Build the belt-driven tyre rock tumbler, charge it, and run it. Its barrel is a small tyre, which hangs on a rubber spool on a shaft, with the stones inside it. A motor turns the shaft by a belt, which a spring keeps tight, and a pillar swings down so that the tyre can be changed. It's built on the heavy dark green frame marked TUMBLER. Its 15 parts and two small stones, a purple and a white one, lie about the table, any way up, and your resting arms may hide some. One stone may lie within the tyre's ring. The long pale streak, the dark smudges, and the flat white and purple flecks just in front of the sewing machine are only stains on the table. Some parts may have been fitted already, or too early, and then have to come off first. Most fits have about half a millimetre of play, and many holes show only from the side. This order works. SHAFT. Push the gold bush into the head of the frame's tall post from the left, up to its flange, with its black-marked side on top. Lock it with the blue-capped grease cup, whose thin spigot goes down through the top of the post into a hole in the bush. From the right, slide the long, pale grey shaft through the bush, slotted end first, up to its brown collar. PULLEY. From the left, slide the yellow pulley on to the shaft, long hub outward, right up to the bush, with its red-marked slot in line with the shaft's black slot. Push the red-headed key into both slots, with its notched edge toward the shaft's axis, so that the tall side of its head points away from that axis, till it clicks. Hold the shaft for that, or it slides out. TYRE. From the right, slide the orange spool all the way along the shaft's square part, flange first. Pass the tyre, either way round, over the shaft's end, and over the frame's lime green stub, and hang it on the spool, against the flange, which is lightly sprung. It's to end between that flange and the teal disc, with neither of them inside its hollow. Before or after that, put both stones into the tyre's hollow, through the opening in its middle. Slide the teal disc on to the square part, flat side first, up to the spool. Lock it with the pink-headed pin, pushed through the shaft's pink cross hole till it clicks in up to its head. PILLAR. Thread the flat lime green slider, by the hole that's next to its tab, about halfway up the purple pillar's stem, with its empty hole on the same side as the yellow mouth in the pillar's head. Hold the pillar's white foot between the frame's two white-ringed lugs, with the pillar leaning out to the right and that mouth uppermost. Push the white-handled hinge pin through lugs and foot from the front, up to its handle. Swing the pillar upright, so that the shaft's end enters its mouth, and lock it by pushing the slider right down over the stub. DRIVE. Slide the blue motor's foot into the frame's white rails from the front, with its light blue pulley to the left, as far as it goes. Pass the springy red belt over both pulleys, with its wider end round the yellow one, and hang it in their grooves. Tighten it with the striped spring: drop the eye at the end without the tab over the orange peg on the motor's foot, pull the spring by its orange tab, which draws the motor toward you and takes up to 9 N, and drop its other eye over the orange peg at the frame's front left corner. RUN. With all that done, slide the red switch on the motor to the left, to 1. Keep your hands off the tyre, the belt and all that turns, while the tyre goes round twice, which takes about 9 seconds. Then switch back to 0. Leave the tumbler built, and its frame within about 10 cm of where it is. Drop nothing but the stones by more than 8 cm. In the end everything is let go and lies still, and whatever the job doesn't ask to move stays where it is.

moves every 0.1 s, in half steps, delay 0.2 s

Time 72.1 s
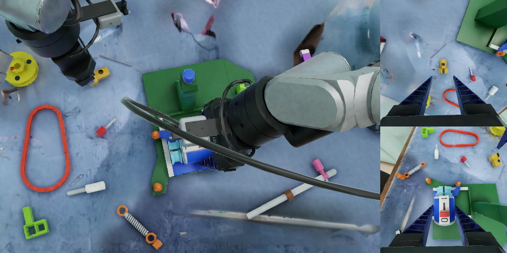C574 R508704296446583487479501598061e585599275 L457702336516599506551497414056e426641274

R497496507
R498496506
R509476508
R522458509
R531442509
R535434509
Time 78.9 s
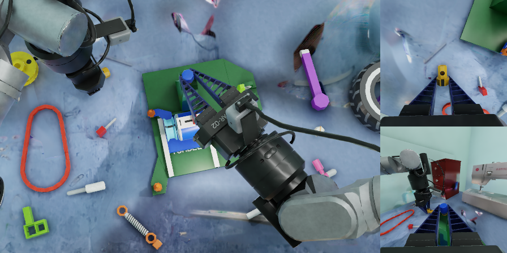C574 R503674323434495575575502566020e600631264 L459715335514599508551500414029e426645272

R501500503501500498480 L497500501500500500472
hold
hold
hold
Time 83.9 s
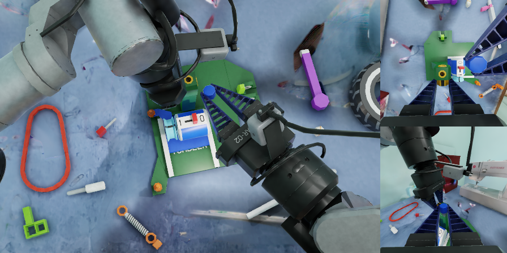C574 R511669314434509575575501566020e609619258 L502686321530595507520501402029e432631279

L513500501
L513500501
L513500501
L513500501
L513500501
L513500501
L513500501
L513500501
R488490512506500502490 L513500501502502496514
R476482525508500506490 L513500501502502496510
R470484539511502509490 L493498497502502496508
R467490547513504510490 L474494489
R476504536509504508490 L456484496500502496500
R488512523507502505490 L453476504499502493500
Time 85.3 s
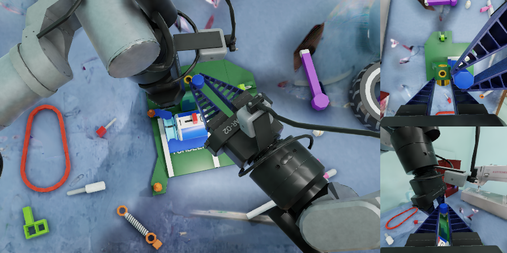C574 R505667320434500575575501566020e605622262 L499686321532594508519502402038e430631278

R498512514 L479452530497502486500
R503502508 L504434552496504479500
R503498503 L523432560496502479500
R503498503 L527444553495500481500
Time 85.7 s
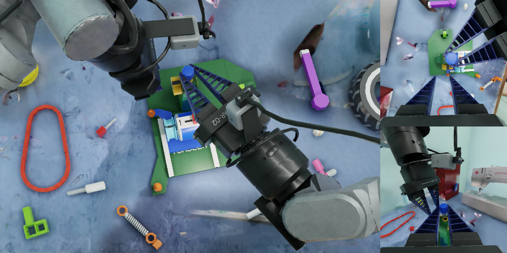C574 R503669323434497575575501566020e601626264 L495677326541591505516498401038e426628278

R503498503 L525458539497502486500
R503498503 L515470530498500490500
L510484513498500495500
L506494502
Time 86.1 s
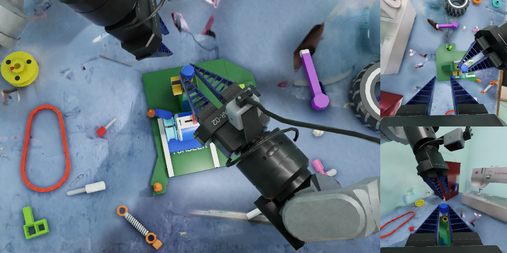C574 R503668323434497575575501566020e601626264 L499668335550586503515494401038e432623280

L503498499
L503498499
L503498497
L503498497
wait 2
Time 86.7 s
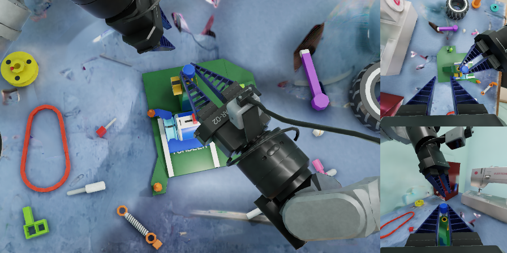C574 R503668323435496576576501565020e601627264 L499668336551586502515494401038e434622281

hold
R500506500
R499514502
R497516501
R498514499
R499512497
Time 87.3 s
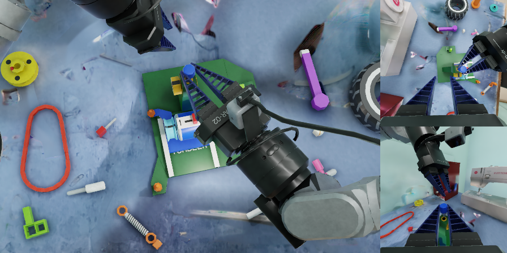C574 R503670324435496576576501565020e601628264 L499668335551586502515494401038e434622281

R499512497
R499514497
R499514497
R501516498
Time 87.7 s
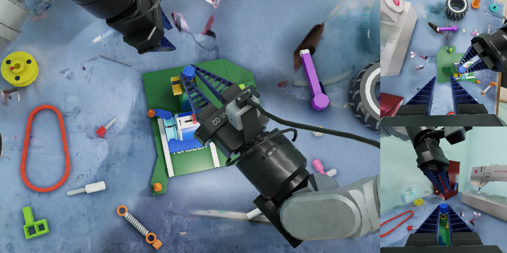C574 R503672324435496576576501565020e600629264 L499668335551586502515494401038e434622281

R500516500
R500520500
R501516498
R501510498
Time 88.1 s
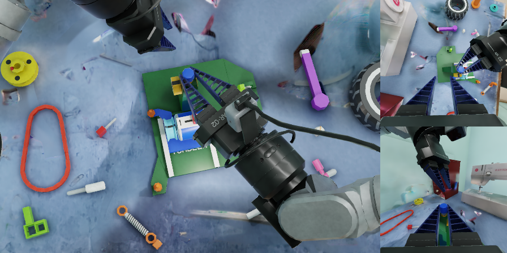C574 R503674324435496576576501565020e600630264 L499668335551586502515494401038e434622281

R501510498
R501510498
R501510498
R501510498
R501510498
R501510498
R501510498
R501510498
R501510498
R501510498
R501510498
R501510498
R501510498496500498514 L497496492493494501500
R501510498496500498510 L492492483487488505500
R515508480498500499508 L479492472482476516514
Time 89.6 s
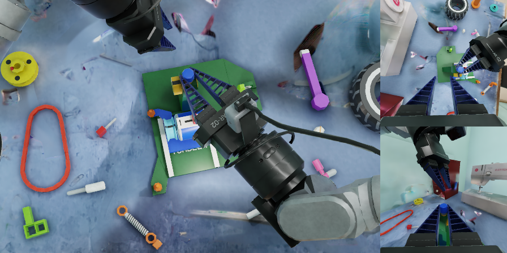C574 R503674324435495576576501565021e600631264 L499667335551586501517492402038e433621281

R527496466 L473494460479468524514
R550508460494502498500 L469502454480462531508
R561516463493504495500 L466508453481454533500
R584534471487512490519 L467516455486452533500e486470498
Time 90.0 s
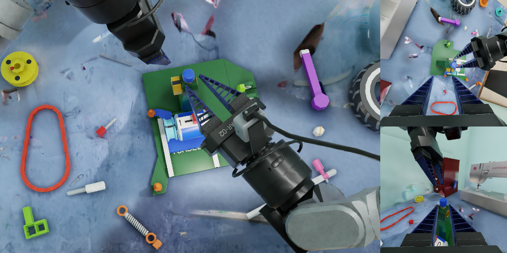C574 R509676319435498576576501565029e604629260 L494666327537593498542482411051e433618281

R602550480479518487519 L466522457490450533500e486468498
R611554489478522486511 L463528458494448534500
R612554491477522488500 L470532457496448531500
R612554491477524488500 L472534458499448528500
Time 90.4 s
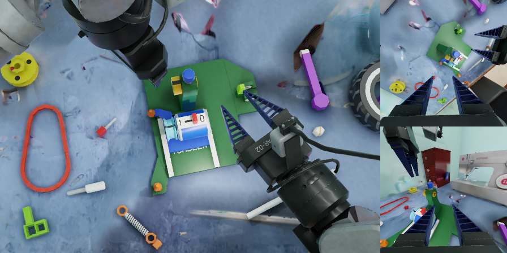C574 R530686315445513583584501555048e612624252 L487671318514599500577489437051e431615281

R615552495478526486500e518462477 L475538457502446527500e494484498
R613550494477526488500e515464480 L476542455507444525500e494478499
R612544498479526489500 L475542457509444525500
R597542502482524492500 L478544454510446522500
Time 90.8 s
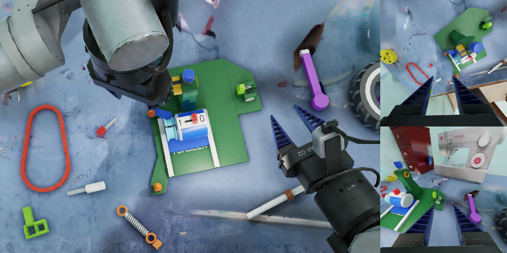C574 R554697313463532587592501538048e617618246 L482678309495600503597506475051e431614281

R586538508485522494500 L482544451511446520500
R557530515489516495500 L481544448510444517500e508492501
R533522519495510496500 L481544448510444517500e510486502
R509508515 L473540452514444519500
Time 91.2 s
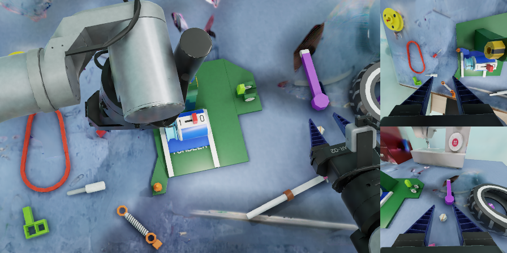C574 R572706314480544587597500523048e618614244 L478687299479598504596520520051e431614281

R501500507 L475540446514444519500
R497496503 L471538446514446519500
R497496503 L470536448514446519500e516494503
R497496503 L465534448514446519500e520486504
